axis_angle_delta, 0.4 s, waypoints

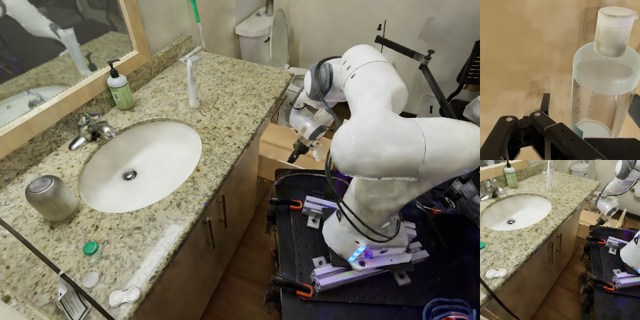R 546 91 -387, -16 44 -89, -87 37 34, 80. Camera -356 276 608, 68 4 -73, 6 -100 0

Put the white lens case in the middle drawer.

position: 1.2 -3.6 16.2; rotation: -0.41 0.87 0.28 0.4
